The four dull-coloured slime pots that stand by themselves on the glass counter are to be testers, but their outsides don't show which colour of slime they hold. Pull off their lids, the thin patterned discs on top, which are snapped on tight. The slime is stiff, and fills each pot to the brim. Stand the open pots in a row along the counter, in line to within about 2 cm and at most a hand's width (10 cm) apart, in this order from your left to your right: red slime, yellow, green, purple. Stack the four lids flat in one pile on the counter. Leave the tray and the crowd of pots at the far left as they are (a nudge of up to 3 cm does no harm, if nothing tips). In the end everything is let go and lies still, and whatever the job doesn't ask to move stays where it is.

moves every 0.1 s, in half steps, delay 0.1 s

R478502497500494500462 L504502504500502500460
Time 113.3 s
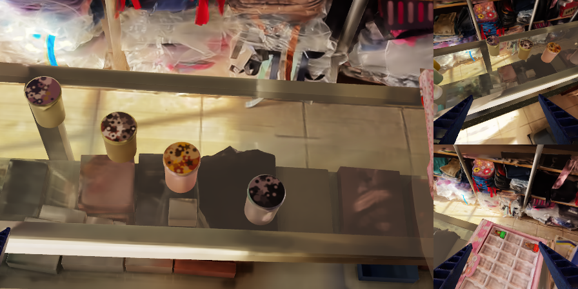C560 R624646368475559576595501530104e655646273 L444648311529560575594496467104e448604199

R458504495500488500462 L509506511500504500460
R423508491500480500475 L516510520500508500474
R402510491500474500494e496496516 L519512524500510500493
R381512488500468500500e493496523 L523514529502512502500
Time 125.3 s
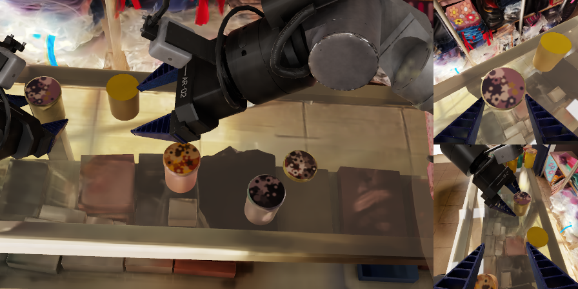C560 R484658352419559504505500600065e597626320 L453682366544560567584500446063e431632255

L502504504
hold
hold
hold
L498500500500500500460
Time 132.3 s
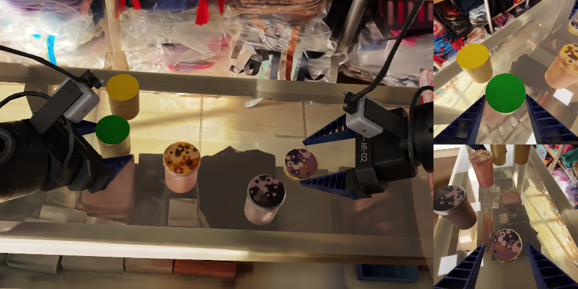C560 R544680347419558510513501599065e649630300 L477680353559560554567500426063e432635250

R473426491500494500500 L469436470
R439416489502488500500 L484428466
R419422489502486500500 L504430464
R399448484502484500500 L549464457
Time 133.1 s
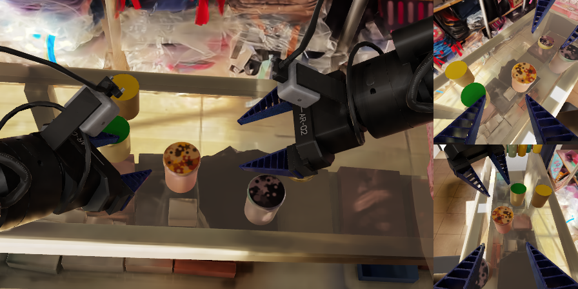C560 R516662342419558499498500600065e631627314 L487666339559560555568500427063e430629239

R457508493 L543506475
R478506497 L521504488
R490502497 L509504493
R500500502
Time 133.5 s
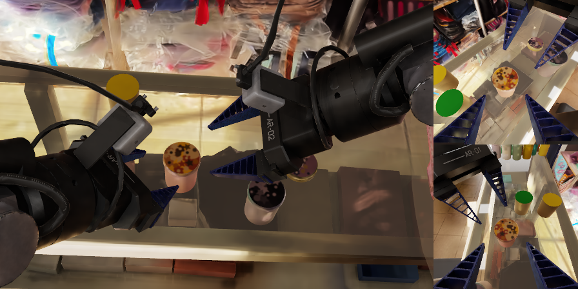C560 R509663341419558497496500600065e623629317 L494667335559560554567500426063e431630238

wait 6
R486512500 L511522511
R472524501 L522546523
R462532498 L531562528
R460534499 L535570530
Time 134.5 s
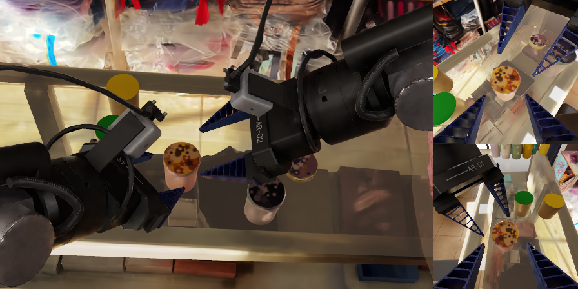C560 R505666341419558497497500600065e621630317 L497674338559560554567501426063e432632240

R470526499 L528552521
R482518498 L517530514
R492506501 L507512509
R496502500 L502504504
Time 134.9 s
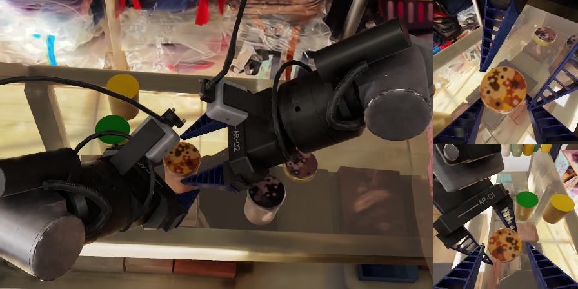C560 R499671341419558497497500600065e616632317 L502683342560560554567500426063e434638245

hold
hold
hold
R500500498500498500460 L500500502500500502460
R500500500500498500460 L500500502500500502460
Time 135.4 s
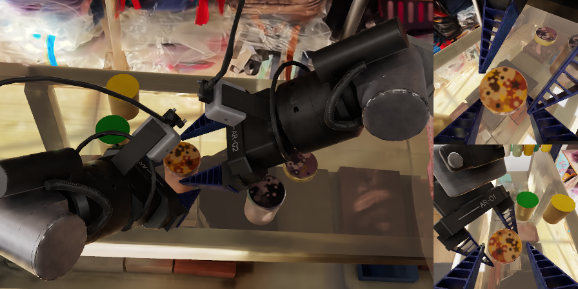C560 R499671341419558497496500600053e615632317 L502683342559560554567500426050e435639245

R500498500500500500460 L500500500500500500460
R500498500500500500460 L500500498500500500460
R500492500500500500460 L500500498500500500460
R500486500500500500460 L500500500500500500460
